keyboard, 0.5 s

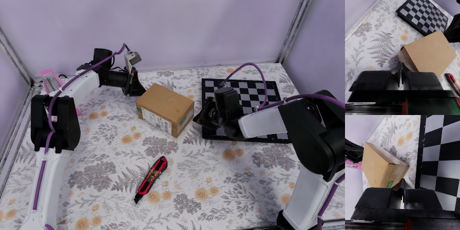R 79 665 533, -39 56 73, 81 58 -1, 0. L -117 652 656, 87 42 25, 39 -30 -87, 0. Camera 718, -1 77 64, 100 1 0

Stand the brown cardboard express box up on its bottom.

R> a14 r6 w10 i1 q1 j1 L> d20 f1 s13 k2 e2 l1
